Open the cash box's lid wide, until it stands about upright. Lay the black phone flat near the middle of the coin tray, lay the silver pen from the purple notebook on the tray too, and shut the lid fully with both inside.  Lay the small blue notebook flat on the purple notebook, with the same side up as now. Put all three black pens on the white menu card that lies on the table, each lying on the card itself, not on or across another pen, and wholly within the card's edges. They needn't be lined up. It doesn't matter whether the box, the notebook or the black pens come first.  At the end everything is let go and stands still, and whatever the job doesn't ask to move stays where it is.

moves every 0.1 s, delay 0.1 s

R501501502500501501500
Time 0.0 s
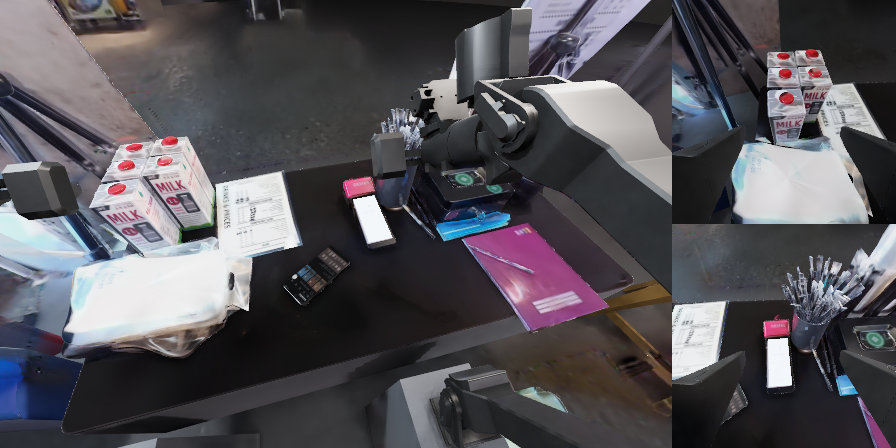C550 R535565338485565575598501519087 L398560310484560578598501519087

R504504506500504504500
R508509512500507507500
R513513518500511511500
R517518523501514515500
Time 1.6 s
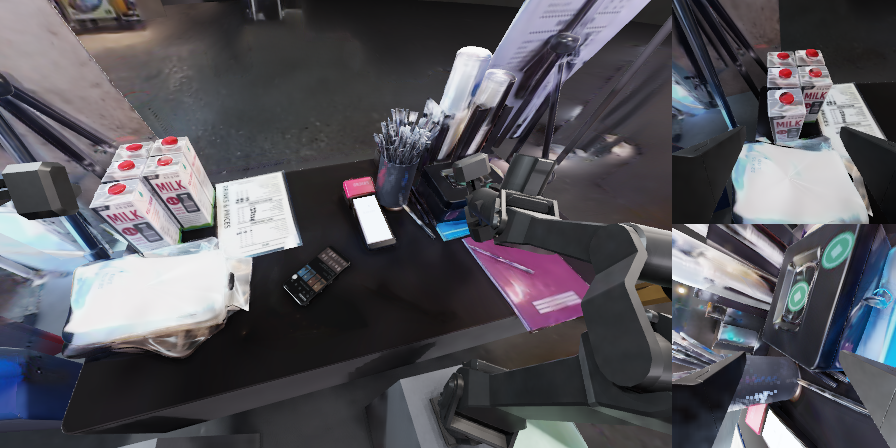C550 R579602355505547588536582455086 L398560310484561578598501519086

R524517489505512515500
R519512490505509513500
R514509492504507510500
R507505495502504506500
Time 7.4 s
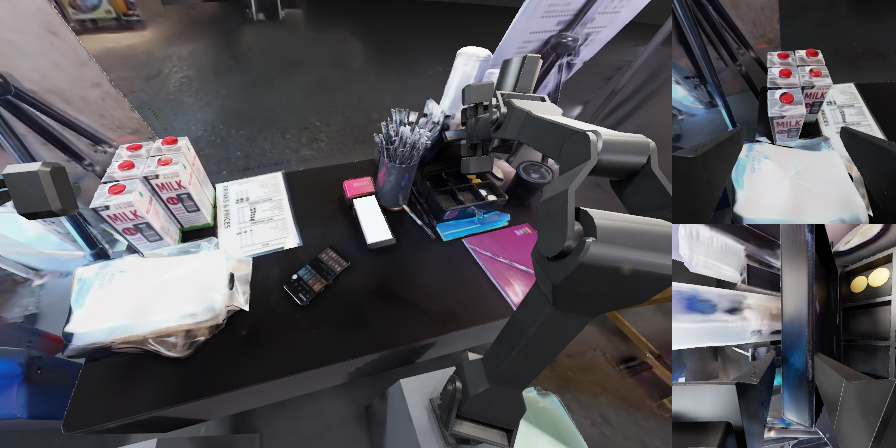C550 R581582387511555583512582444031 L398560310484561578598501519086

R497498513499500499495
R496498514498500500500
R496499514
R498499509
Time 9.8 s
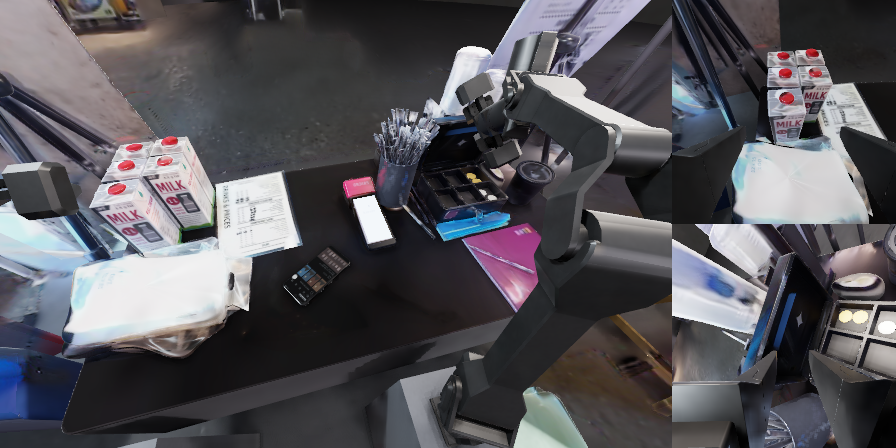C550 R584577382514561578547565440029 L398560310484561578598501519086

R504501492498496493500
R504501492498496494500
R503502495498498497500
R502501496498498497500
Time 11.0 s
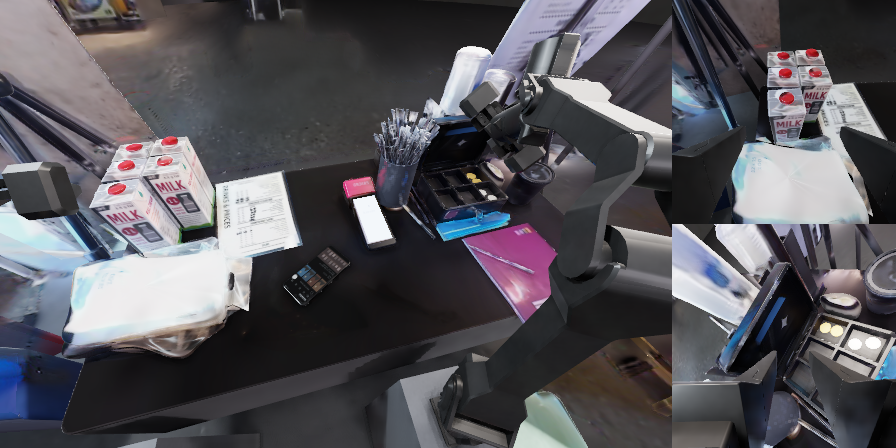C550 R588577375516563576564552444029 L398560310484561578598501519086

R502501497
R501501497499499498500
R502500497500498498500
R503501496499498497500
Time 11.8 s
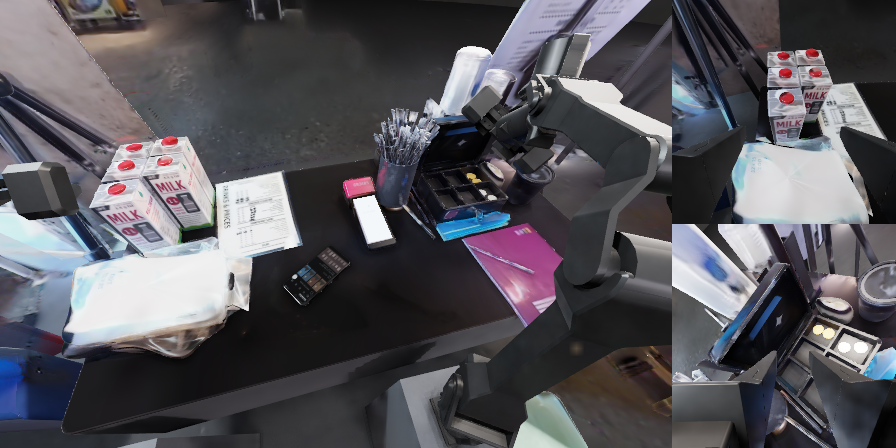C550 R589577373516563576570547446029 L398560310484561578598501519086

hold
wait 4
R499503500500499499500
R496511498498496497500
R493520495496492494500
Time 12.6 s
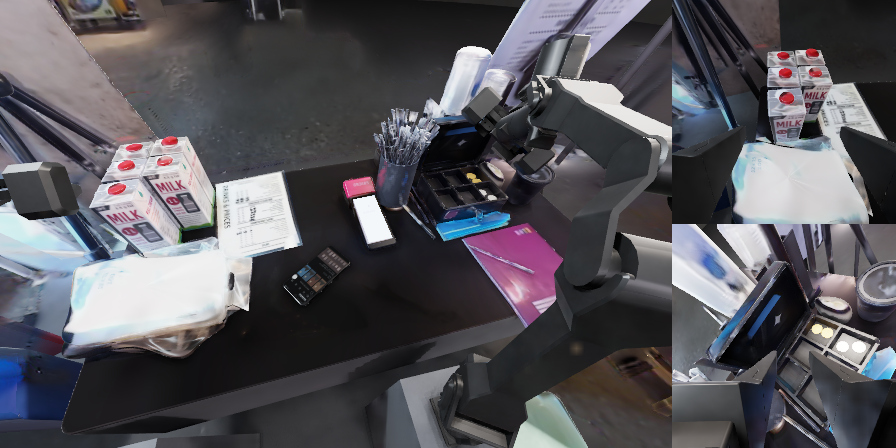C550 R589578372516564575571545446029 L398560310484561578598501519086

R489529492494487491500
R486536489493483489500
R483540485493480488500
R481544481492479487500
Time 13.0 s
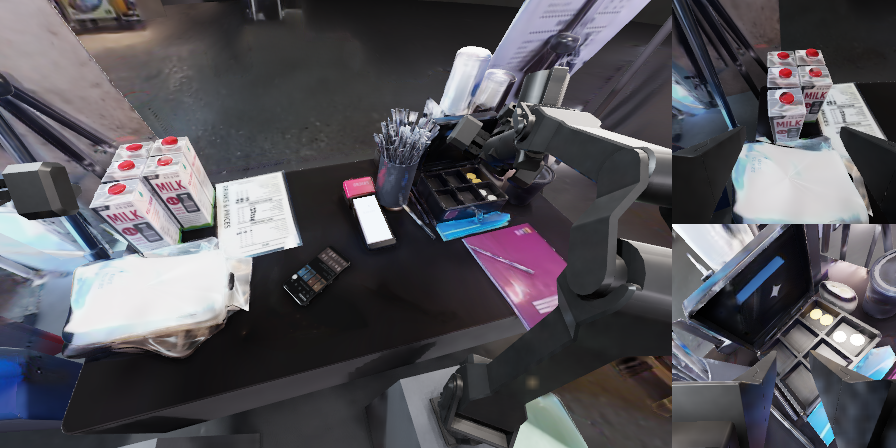C550 R585587369511568573583534456029 L398560310484561578598501519086

R480545478493477486500
R479546475493477487500
R478543473494477488500
R480540473495478489500
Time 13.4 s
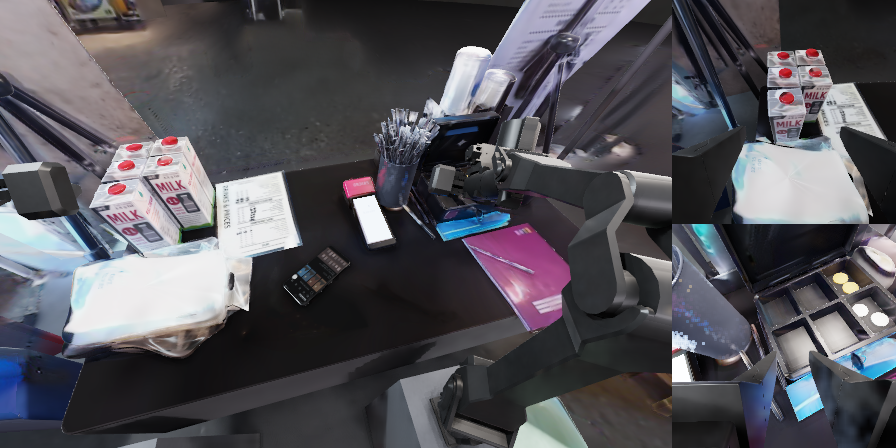C550 R576607358499574567598513487029 L398560310484561578598501519086

R482535474497480490500
R485528477498484492500
R488520482498488494500
R494512490499492496500
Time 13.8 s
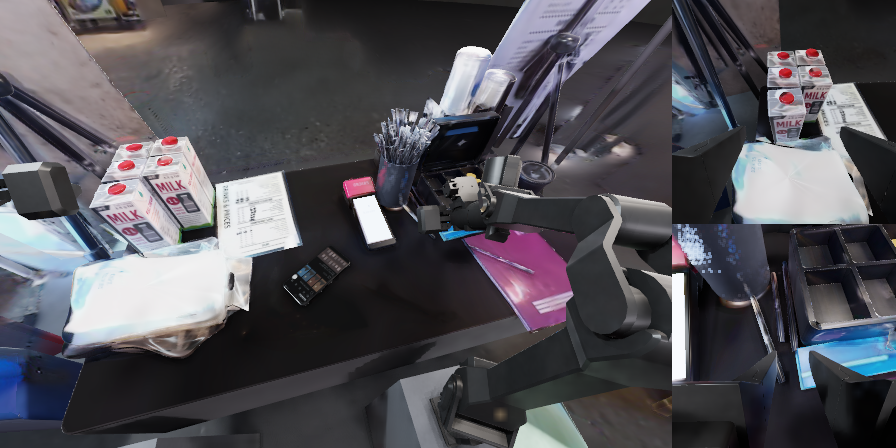C550 R569620348492578562599501512029 L398560310484561578598501519086

R498505496500497498500
hold
hold
hold
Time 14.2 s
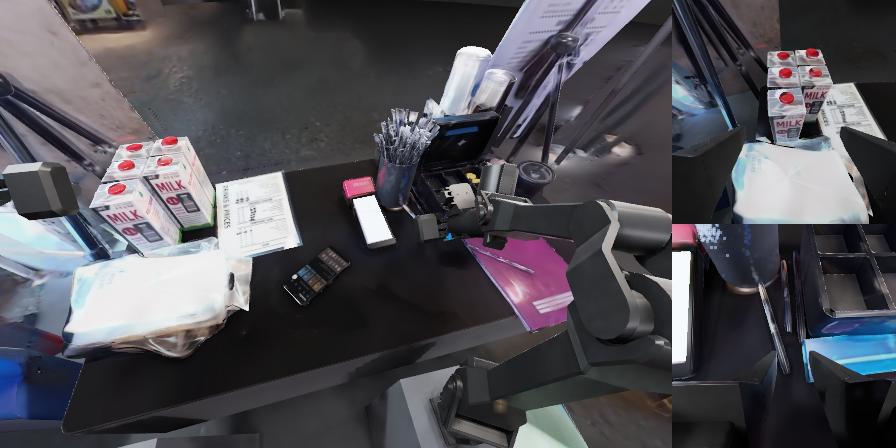C550 R568622346491578562599498517029 L398560310484561578598501519086

hold
R498502505500498500506
R495504510501496500506
R494505513501495500500
R494505512501496499500
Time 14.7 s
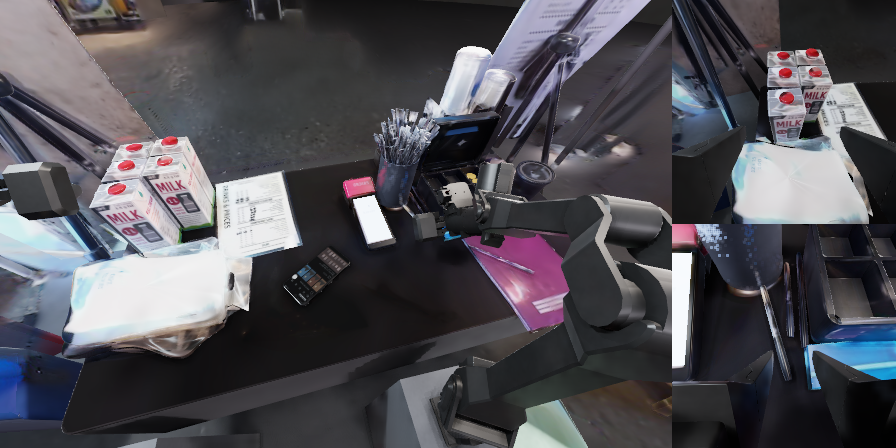C550 R567623349489578562598499520036 L398560310484561578598501519086

R494505511501496499500
R494506512501496499500
R495505513501495499500
R494506513501495499500
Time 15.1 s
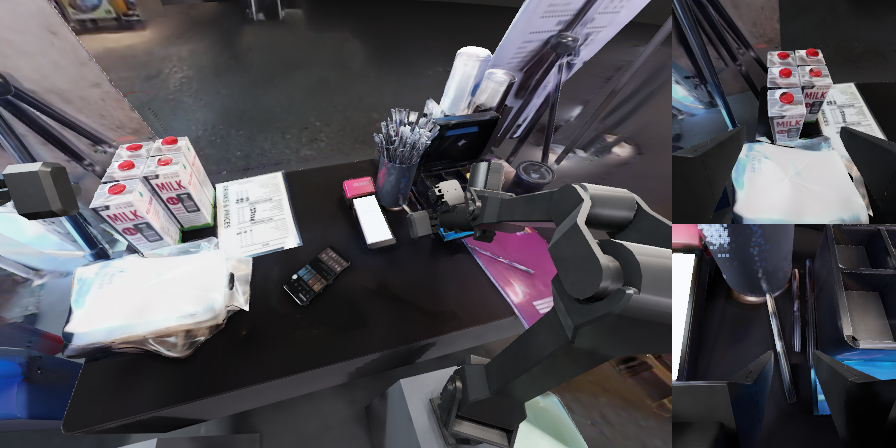C550 R565625353486577562597497525036 L398560310484561578598501519086

R495506512501496499500
R495507512501496499500
R494507512501496499500
R495506508
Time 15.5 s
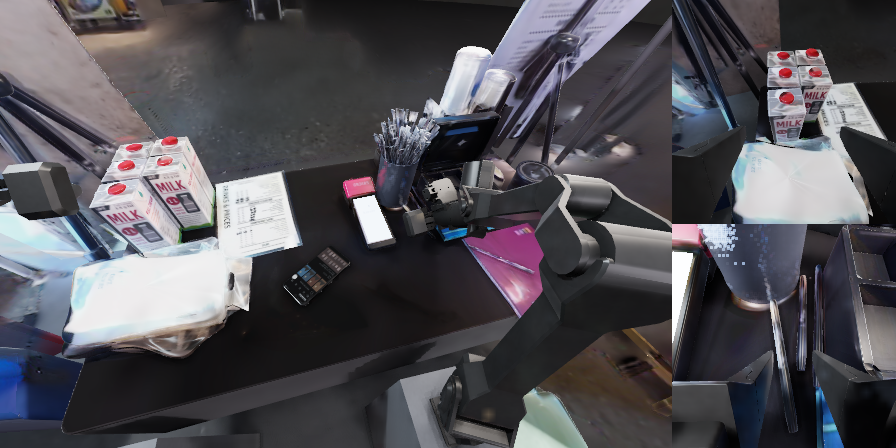C550 R563628358483576562595496531036 L398560310484561578598501519086

R499506503
R500508501
R500509500
R499509499
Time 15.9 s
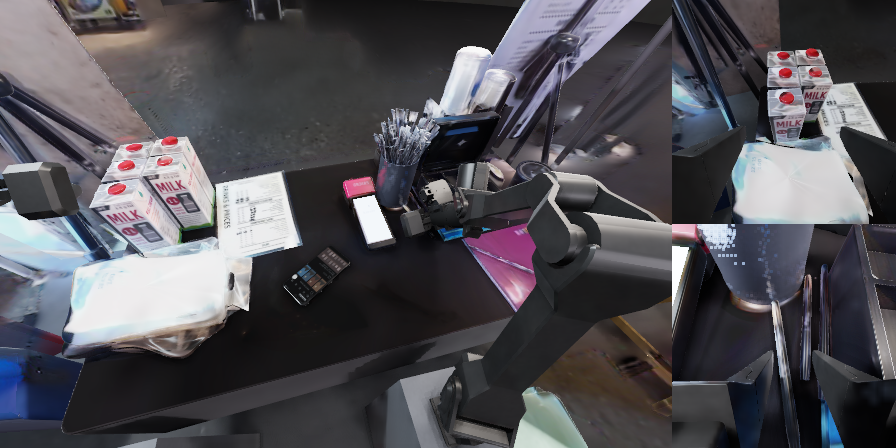C550 R562630359482576562595495532036 L398560310484561578598501519086

R501505500500500500495
R500503500500500500495
R500501500500500500490
R500501499499500500490
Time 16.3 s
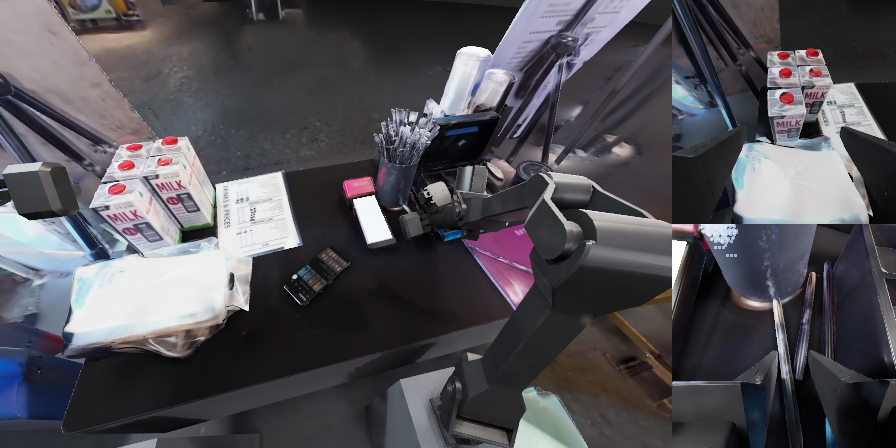C550 R561631360482576563594495533027 L398560310484561578598501519086

R500502499499500500490
R500502499500500500490
R500501499500500500495
R499501499499500500491
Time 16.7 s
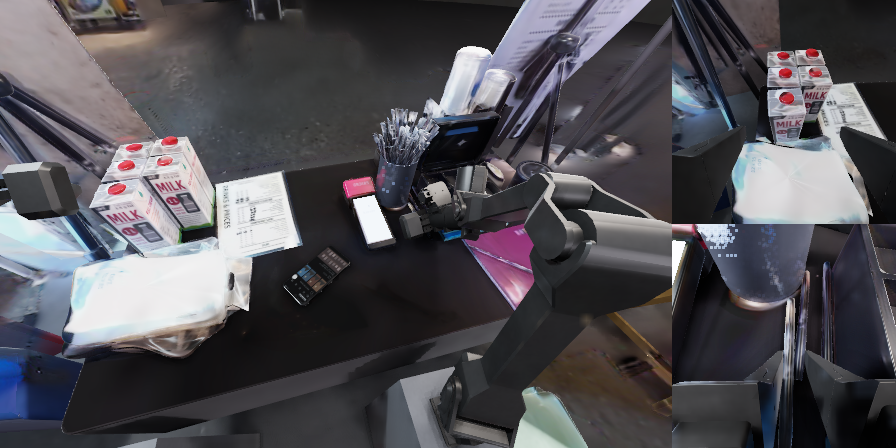C550 R562631360482576563594495532018 L398560310484561578598501519086

R500501499499500500495
R500501500500500500495
R501495497500499501495
R502490494499499502505
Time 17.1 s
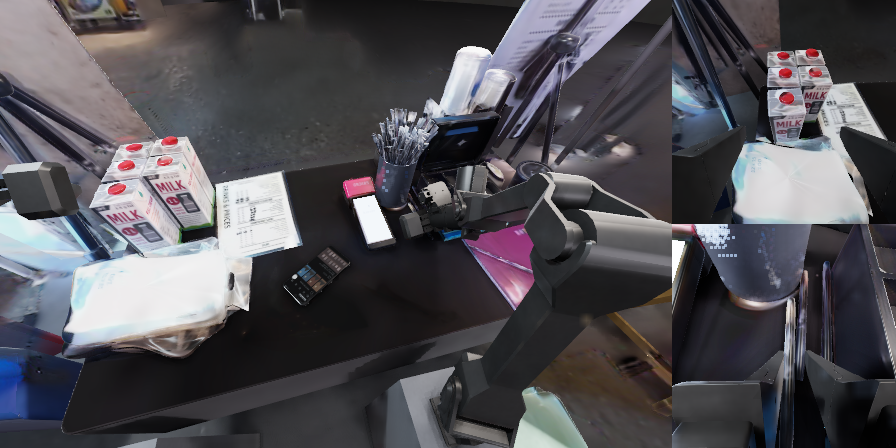C550 R562631359482576563594495533017 L398560310484561578598501519086

R502487492499498502500
R501485494500498502500
R501485495
R501487493
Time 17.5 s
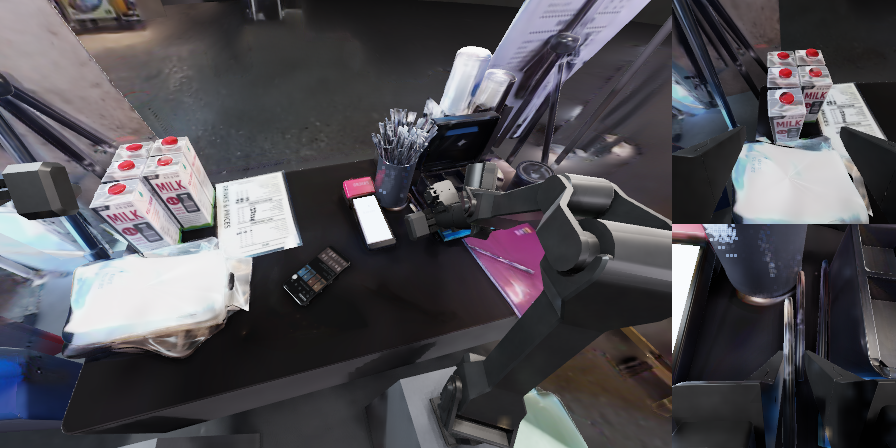C550 R563628356479577560594499534017 L398560310484561578598501519086

R503488492
R503488491
R504489490
R504490491
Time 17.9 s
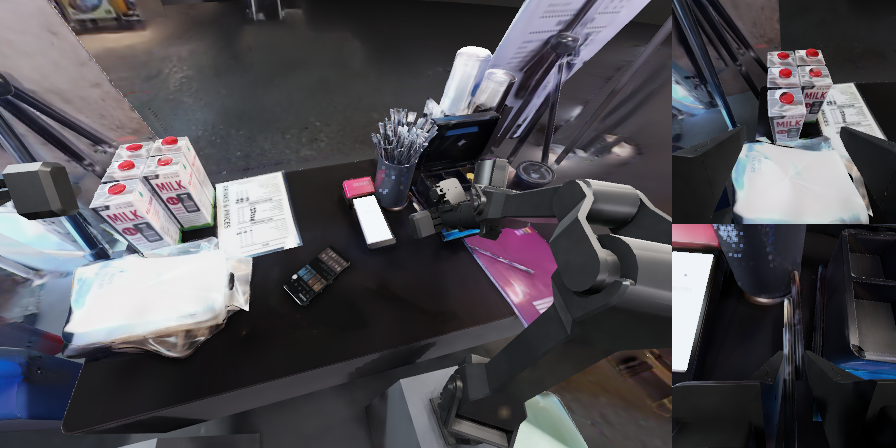C550 R563623352478577561594499535017 L398560310484561578598501519086

R503494495
R501496500
R500498501
R500498501
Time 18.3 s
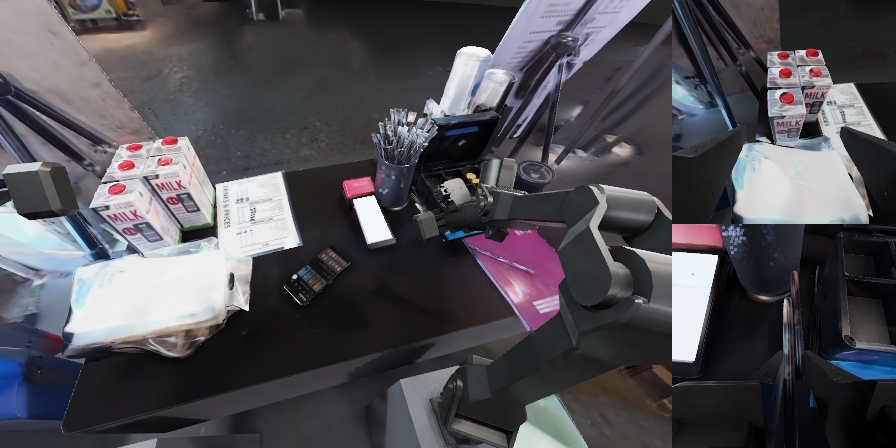C550 R564622351478576561594499535017 L398560310484561578598501519086

R500498501
R500497501
R500498501
R500498501
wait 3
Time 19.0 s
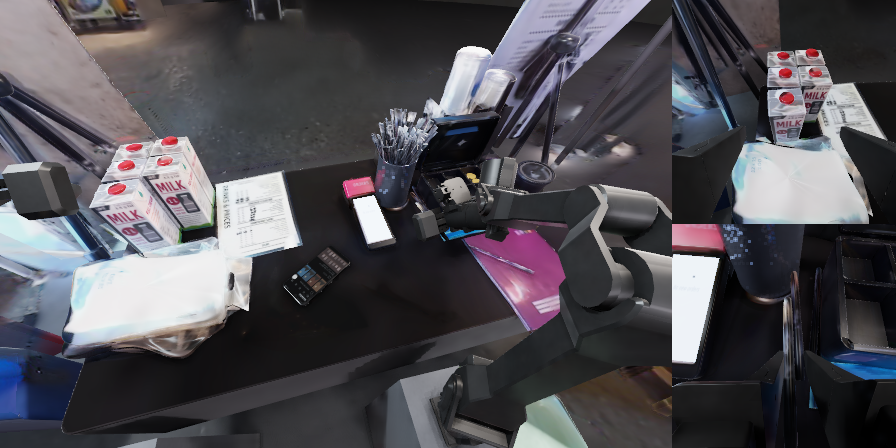C550 R564621351478576561594499535017 L398560310484561578598501519086

hold
R499498497
R497494489500501501500
R496488477499502501500
R494484466499503501500
R492483458500504501500
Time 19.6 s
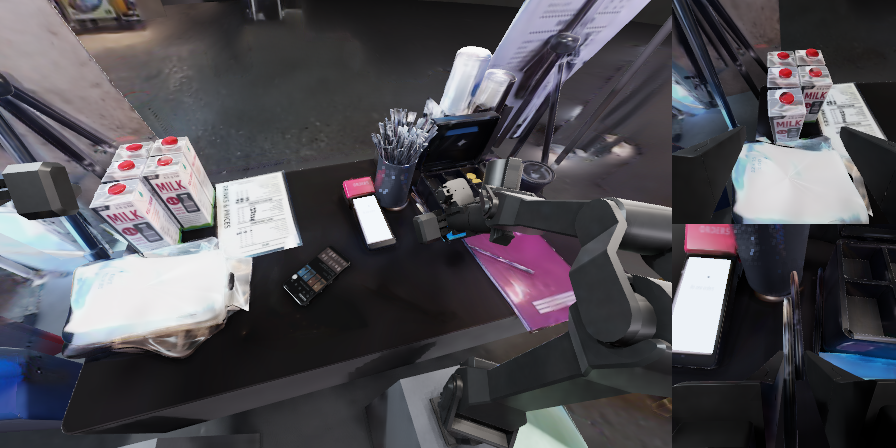C550 R563617345479576561594499534017 L398560310484561578598501519086

R490487453500505501500
R489491452500505502500
R490497452499505502500
R491501457499504501500
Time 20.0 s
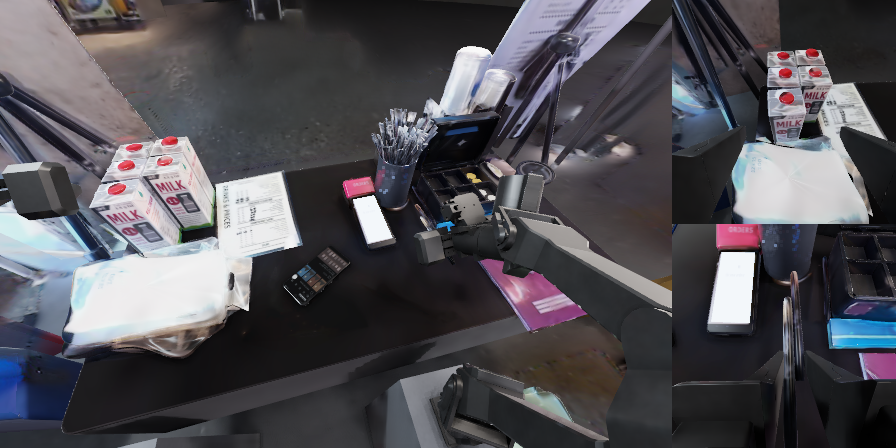C550 R559612327481576563596501527017 L398560310484561578598501519086

R492505464499503501500
R494506473500503501500
R497504484
R499502494
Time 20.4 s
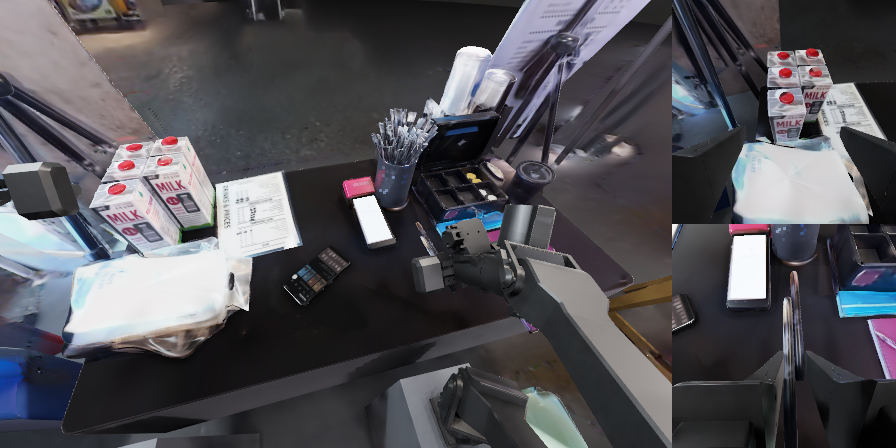C550 R556613314483576563597502523017 L398560310484561578598501519086

R500501498
hold
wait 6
R499499502
R497495507
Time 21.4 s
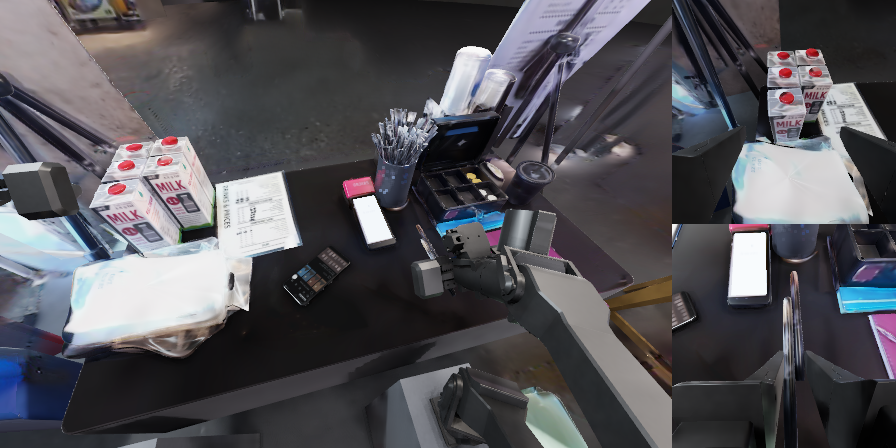C550 R556613312483576563597503523017 L398560310484561578598501519086

R495490515498499500500
R492486523
R488484531498498499500
R482484537498498499500
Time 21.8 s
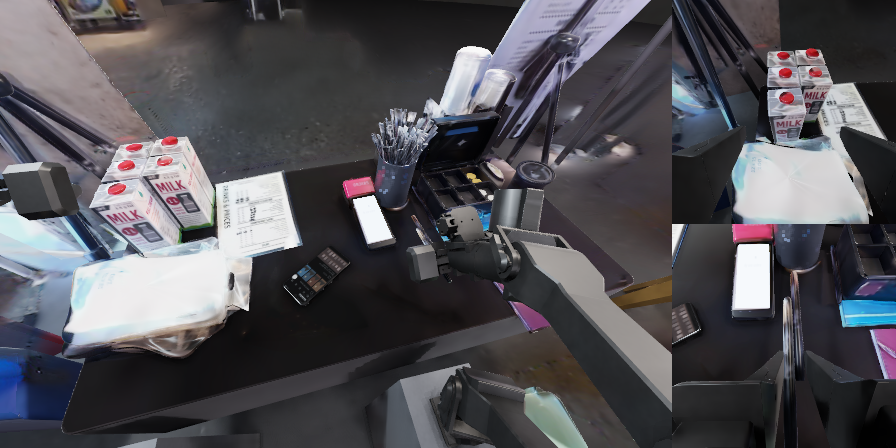C550 R553609319482577561597503524017 L398560310484561578598501519086

R475484544497498499500
R465486549498498500500
R456489552498498500500
R445493553499497499500
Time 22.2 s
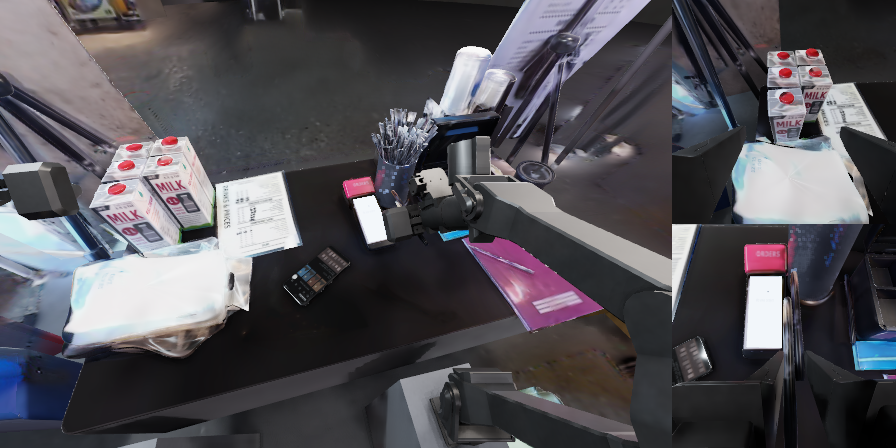C550 R544604335482579558596502527017 L398560310484561578598501519086

R436499551499497499500
R425505547
R418511540500498500500
R412514531502497500500
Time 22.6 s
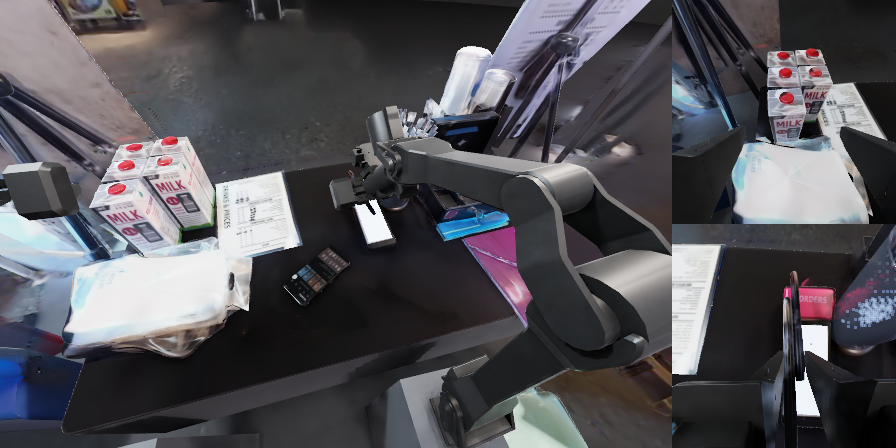C550 R514605357480580556595502532017 L398560310484561578598501519086

R411519521502497500500
R412523512502498501500
R416525502502498501500
R424524496502498501500
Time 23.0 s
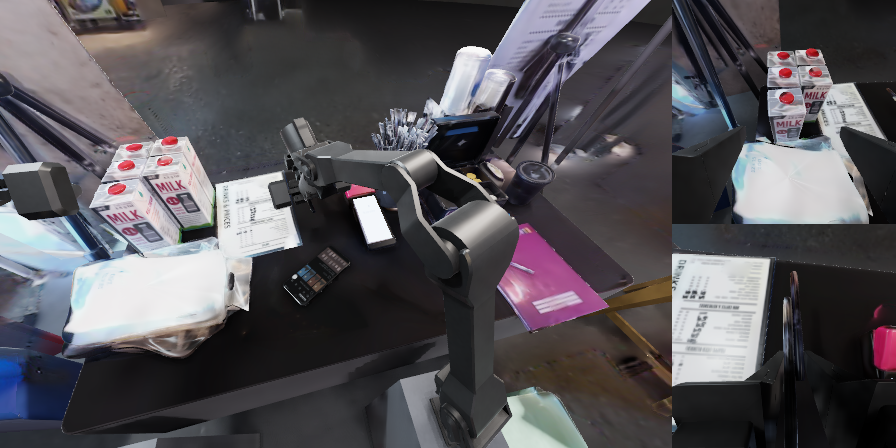C550 R479614364478579557593500536017 L398560310484561578598501519086

R435523492502499501500
R447519490502499502500
R463515491
R478509494
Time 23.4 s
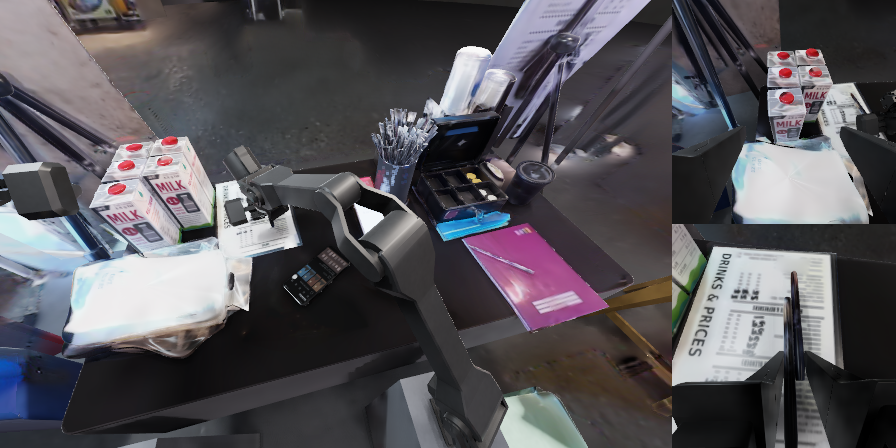C550 R454623361476577559592500538017 L398560310484561578598501519086

R492503499
hold
hold
hold
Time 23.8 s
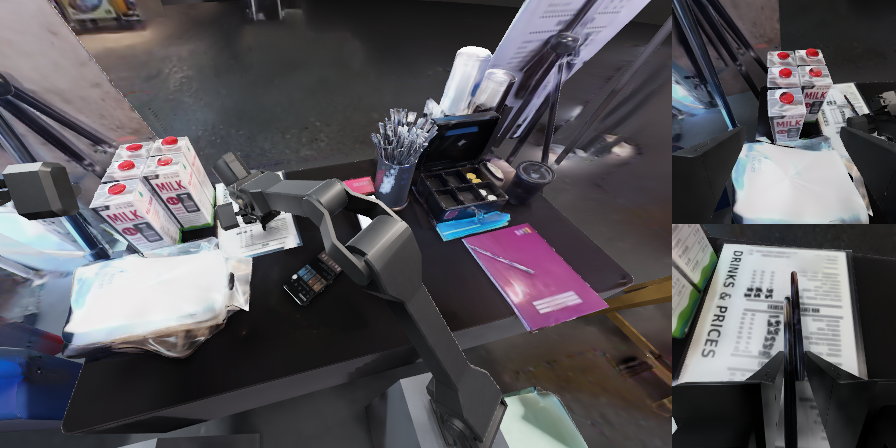C550 R451624360475577559592500538017 L398560310484561578598501519086

R501502500
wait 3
R500506500
R500512500
R500515500
R500509500
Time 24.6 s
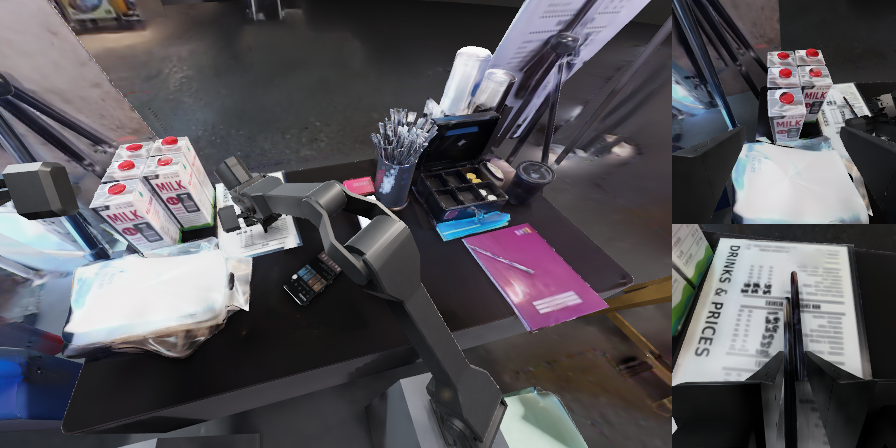C550 R451627360476577559593500538017 L398560310484561578598501519086

R500507500
R500507500
R500505500500499500514
R500502500500500500513
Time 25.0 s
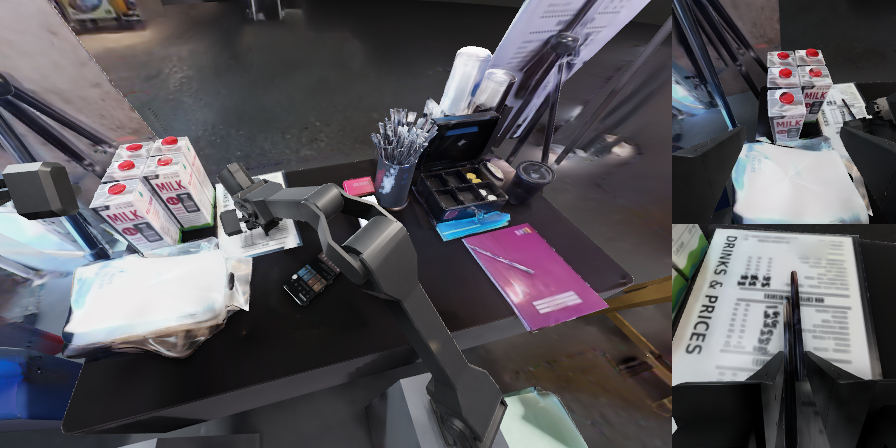C550 R451630360476577559592500538019 L398560310484561578598501519086

R500501499500500500508
hold
hold
hold
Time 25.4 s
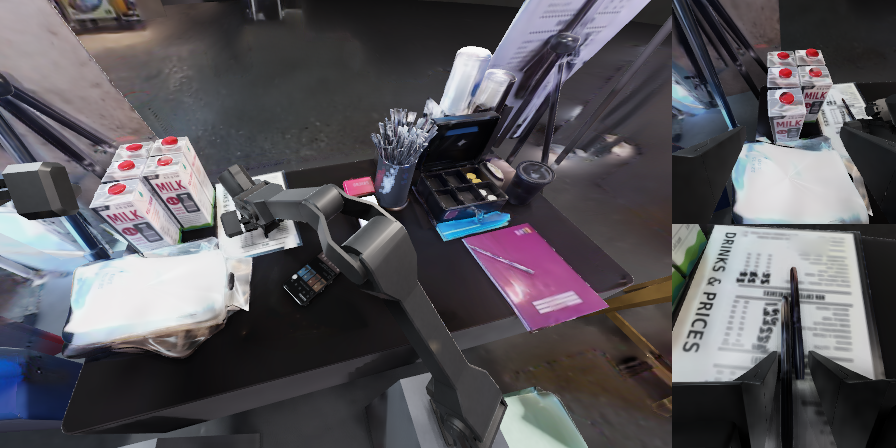C550 R451631360476577559592500538028 L398560310484561578598501519086

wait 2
R500494500
R500489500
R500485500
R500486500
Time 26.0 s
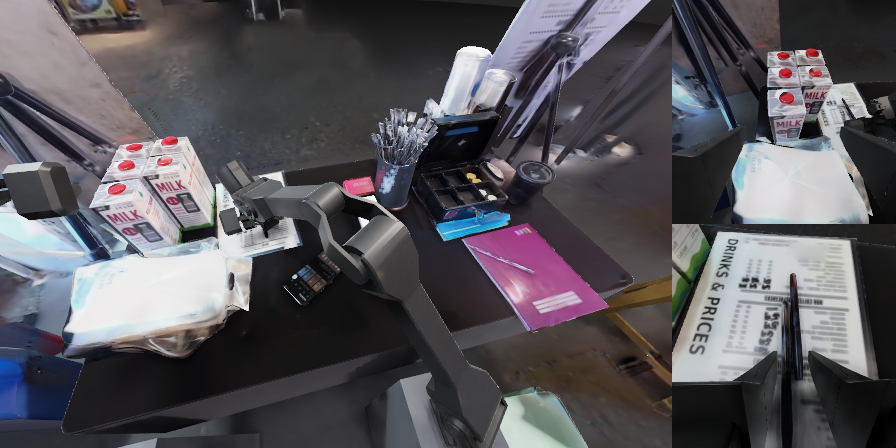C550 R451628360475577559592500538028 L398560310484561578598501519086

R500488500500500500495
R500486500500500500495
R500485500500500500490
R500488500
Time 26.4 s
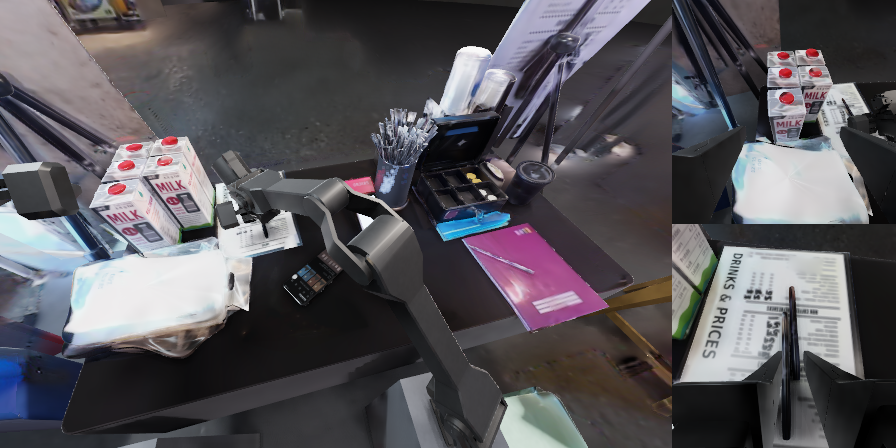C550 R451623360475577559592500538020 L398560310484561578598501519086

R500495500
R500499501500500500505
R500500500
hold
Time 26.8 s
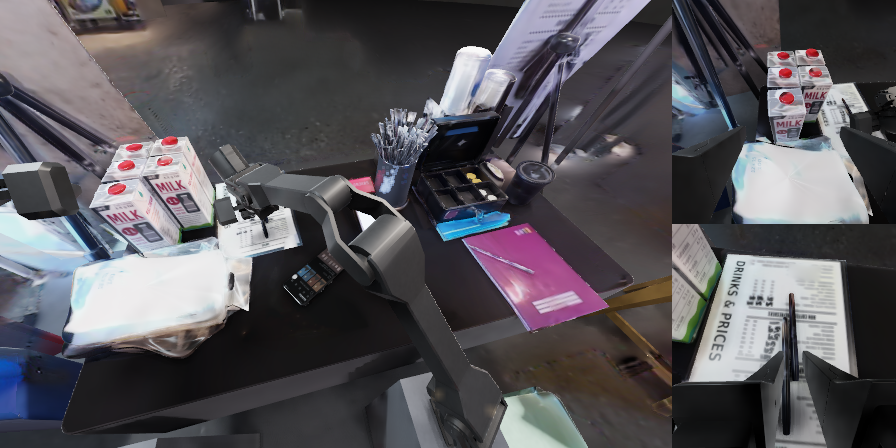C550 R451620360475577559592500538017 L398560310484561578598501519086

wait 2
R505499502
R520496507500501498500
R540490512500502497500
R559486514500502496500
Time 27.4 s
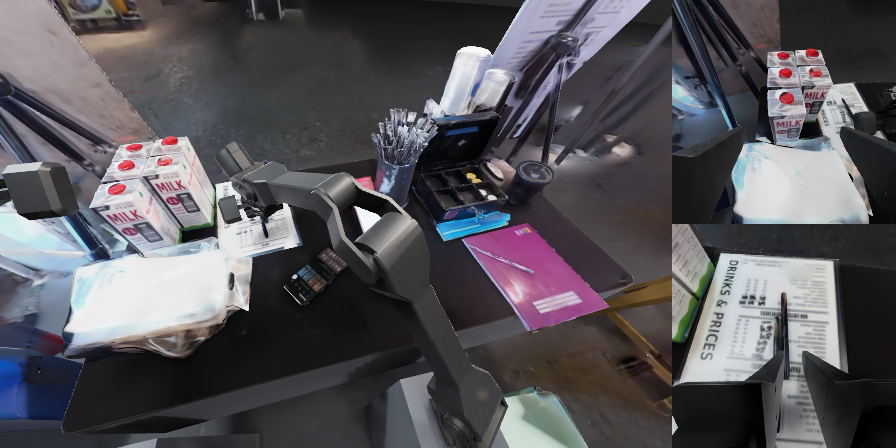C550 R456619362477577559593499537016 L398560310484561578598501519086

R575484512499503495500
R587484507499504495500
R593485500499504495500
R595489491499504494500
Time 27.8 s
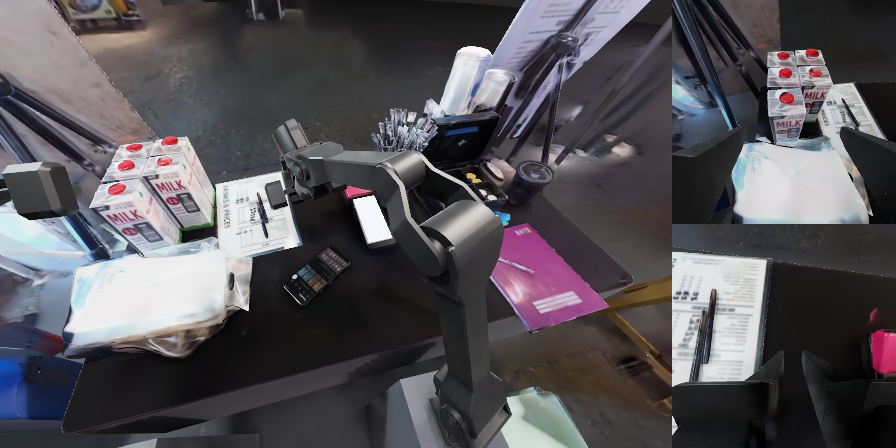C550 R482613366483579559594495533016 L398560310484561578598501519086

R592492482499504494500
R585496474498503495500
R574500469498503496500
R563504467498503497500
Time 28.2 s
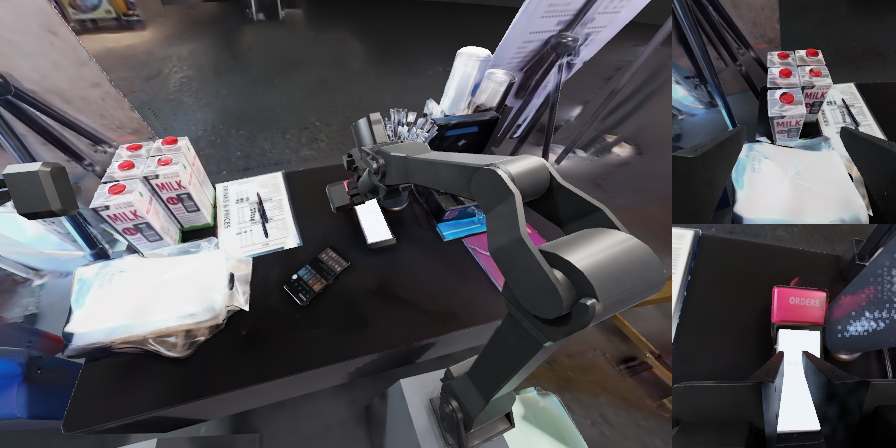C550 R523608358493581558595488528016 L398560310484561578598501519086

R549505470499502497500
R535504476500501498500
R519503485
R508502494
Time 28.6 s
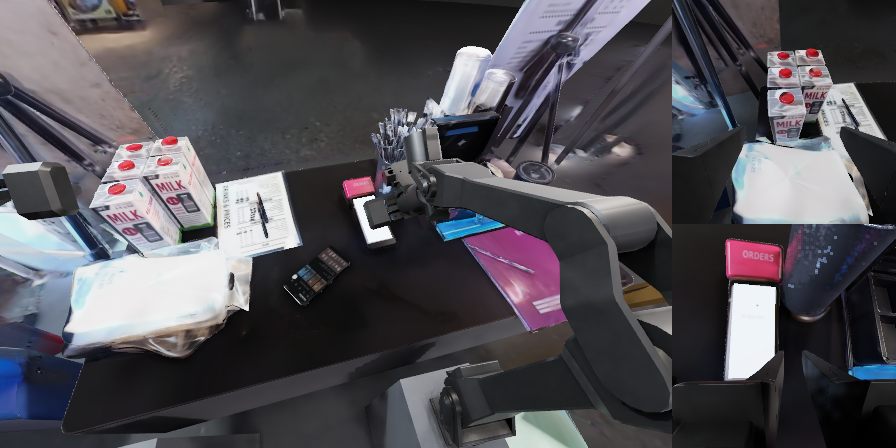C550 R541609347497582557596486525016 L398560310484561578598501519086

hold
hold
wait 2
R507504503499501499500
R525515510499502498500
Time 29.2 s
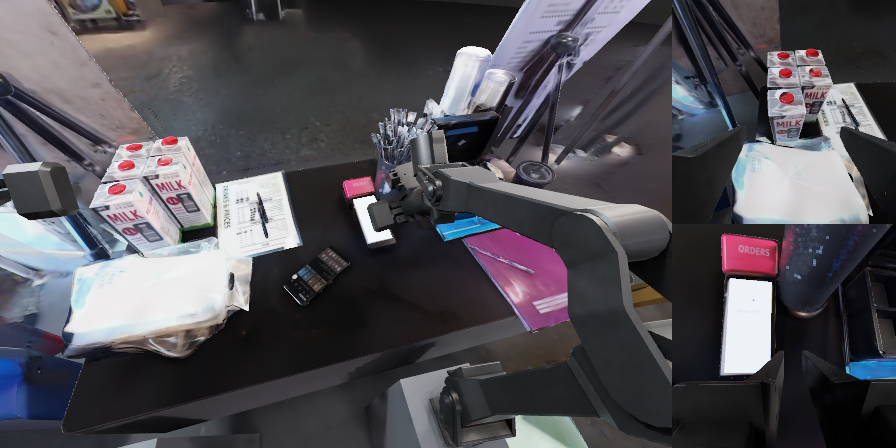C550 R542610346497582557596486525016 L398560310484561578598501519086

R547527516499504497500
R560535516499504496500
R558533510498504497500
R541523505499503498500
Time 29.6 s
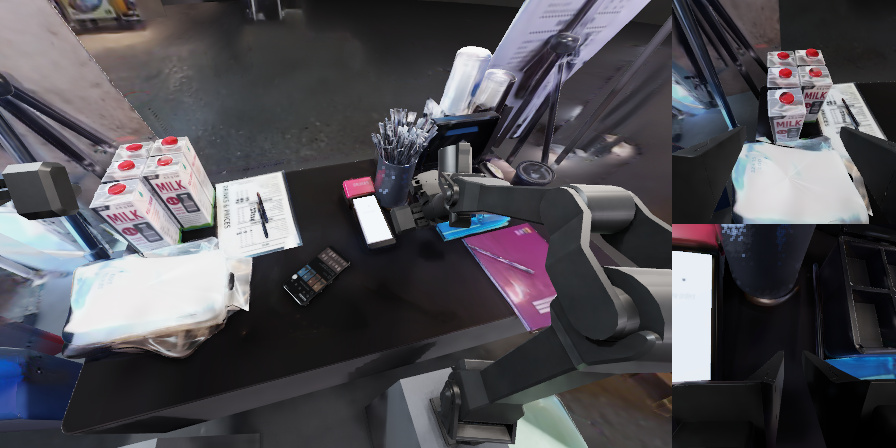C550 R558619351502583556596483521016 L398560310484561578598501519086

R517510502
R503503500
hold
hold
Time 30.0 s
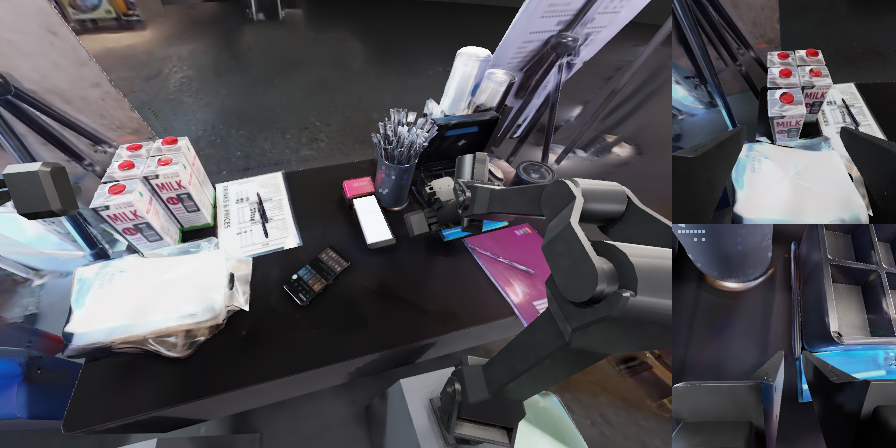C550 R568624352505583555596482519016 L398560310484561578598501519086

hold
R501503505502499497500
R501506511504499494500
R501508513505499493500
R502507511505499493500
R504508510504499494500
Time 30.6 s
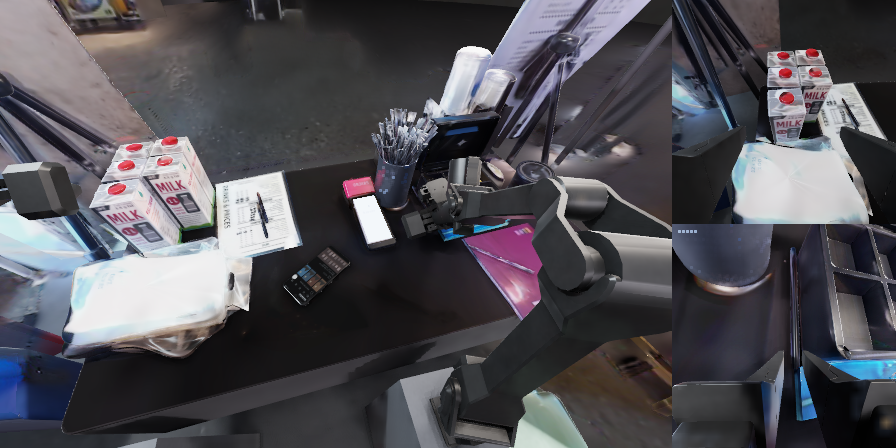C550 R568627356510579560595474519016 L398560310484561578598501519086

R506511508503500495500
R504507506502500497500
R502505502
R500505500
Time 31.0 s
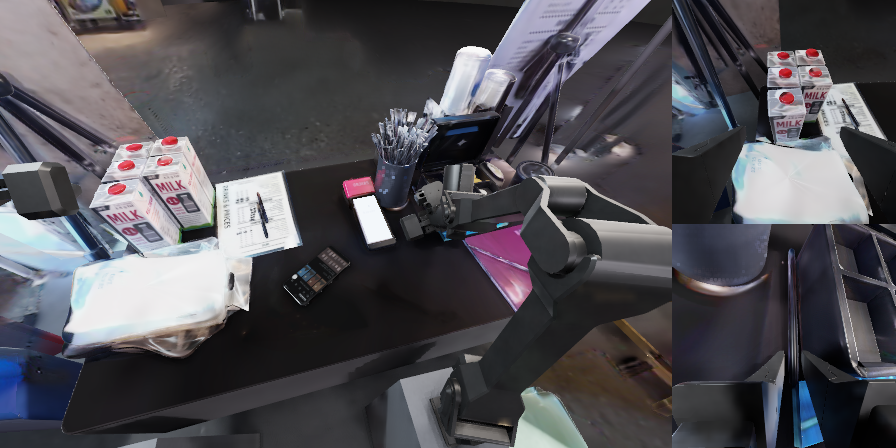C550 R569630359513576563593468519016 L398560310484561578598501519086

R499505499500501502500
R498506499499501503500
R497506499498502509500
R496504498497503515500
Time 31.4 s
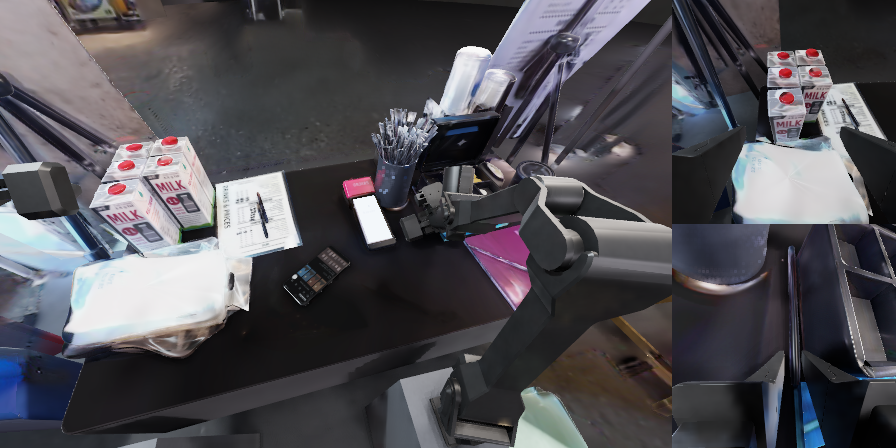C550 R569631359512577563594470518016 L398560310484561578598501519086

R495504498496504518500
R494505498496504518500
R495503499498502511495
R497503498499500505495
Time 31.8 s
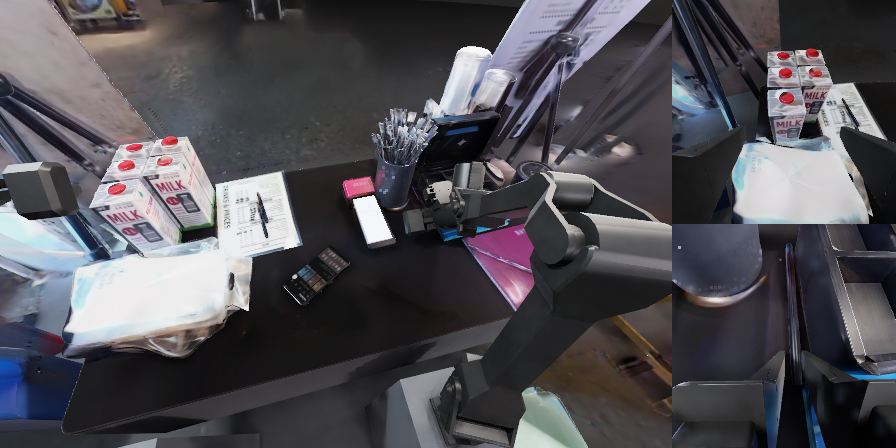C550 R568631359500580560599490512015 L398560310484561578598501519086

R498502499499499501493
R500503499499500500495
R500502499499500500495
R500503499499500500495
